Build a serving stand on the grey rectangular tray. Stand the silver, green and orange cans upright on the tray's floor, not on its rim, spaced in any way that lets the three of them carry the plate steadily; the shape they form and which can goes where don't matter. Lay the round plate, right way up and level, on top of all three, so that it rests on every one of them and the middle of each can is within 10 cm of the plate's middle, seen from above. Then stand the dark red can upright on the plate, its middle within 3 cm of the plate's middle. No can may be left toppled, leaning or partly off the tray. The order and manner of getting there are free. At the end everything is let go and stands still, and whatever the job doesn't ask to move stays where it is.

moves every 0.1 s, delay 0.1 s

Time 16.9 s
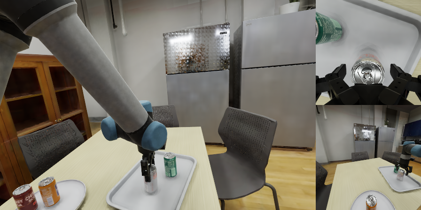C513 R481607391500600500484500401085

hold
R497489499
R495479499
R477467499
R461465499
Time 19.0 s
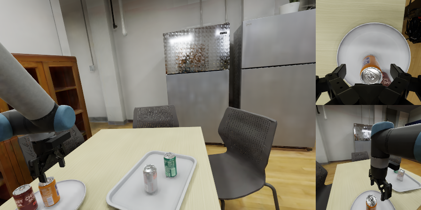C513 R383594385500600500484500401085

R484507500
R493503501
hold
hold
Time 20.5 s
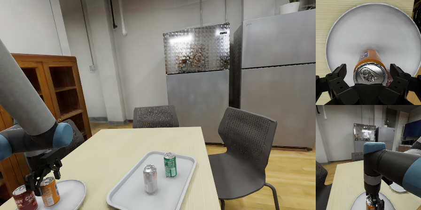C513 R377608386500600500484500401077

R500495498500500500460
R500496500501500500460
R500498500500500500460
R500499500500500500460
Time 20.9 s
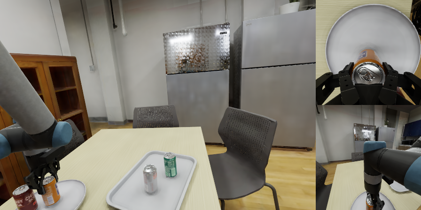C513 R377607385500600500484500401054

hold
hold
hold
hold
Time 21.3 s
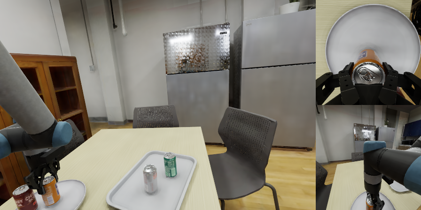C513 R377607385500600500484500401054

R505489502
R510479503
R532474512
R551477519
R568484526
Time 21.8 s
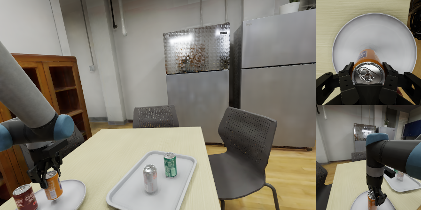C513 R384600387500600500485500401054

R571489527
R574495528
R574498527
R574500527
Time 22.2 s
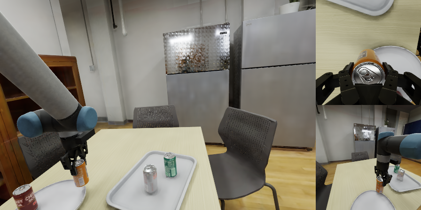C513 R409597397500600500485500401054

R573500527
R573500527
R573501526
R574502526
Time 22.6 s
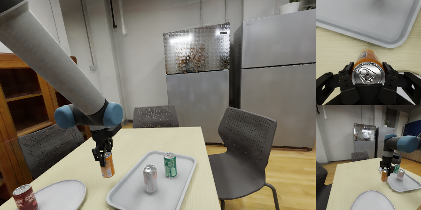C513 R435596406500600500485500401054

R574502527
R571504526
R568506525
R552510518
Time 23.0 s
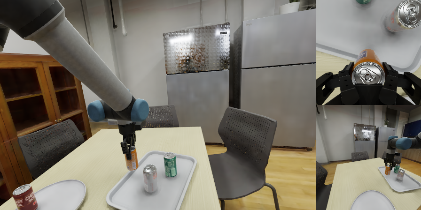C513 R461597416500600500485500401054

R537512513
R516510506
R508505503
hold
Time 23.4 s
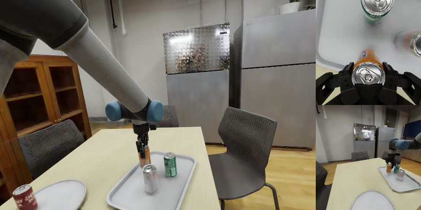C513 R473600420500600500485500401054

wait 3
R500510500
R500519500
R500522499
R500518499
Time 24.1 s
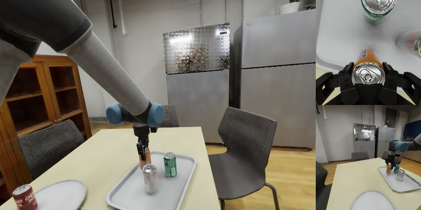C513 R474604420500600500485500401054

R500510499500500500531
R499506499499500500531
R499502499499500500531
R499502498499500500524
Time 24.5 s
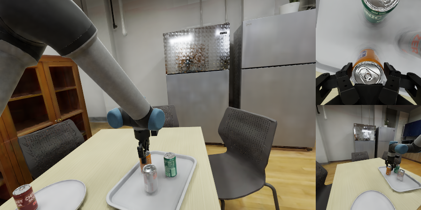C513 R474607420501600500485500401067

R499501499500500500512
hold
hold
hold
